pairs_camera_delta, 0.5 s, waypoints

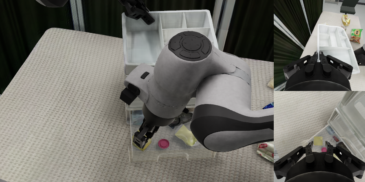R 26 104 874, -19 55 81, 57 -61 55, 47. L 25 -183 892, 61 51 61, 5 74 -67, 5. Camera 769, 0 -67 -74

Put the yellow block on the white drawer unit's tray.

R: position x=-5 y=+4 z=+8 rotation rx=+1.7 ry=-0.6 rz=+2.0 grip=-4 | L: position x=+0 y=+0 z=+0 grip=-5
